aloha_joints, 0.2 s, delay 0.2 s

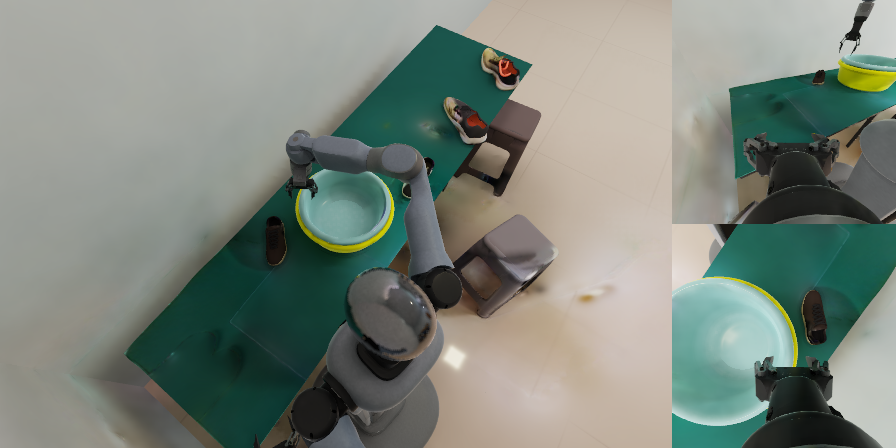R joints -132 -57 85 63 20 23 -68, 615 -252 179, 5 5 -100, 70 71 7, 75. L joints 161 -85 -71 -131 -33 -18 37, 92 334 124, 78 -21 -59, -27 -96 -1, 103. Camera -35 185 1388, 34 -33 -88, -69 -72 0
[2.807, -1.477, -1.245, -2.288, -0.569, -0.315, 0.640, 1.00, -2.299, -0.995, 1.479, 1.102, 0.341, 0.400, -1.195, 0.73]

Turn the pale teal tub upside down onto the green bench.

[2.807, -1.477, -1.245, -2.288, -0.569, -0.315, 0.640, 1.00, -2.376, -1.022, 1.461, 1.080, 0.299, 0.387, -1.117, 0.71]
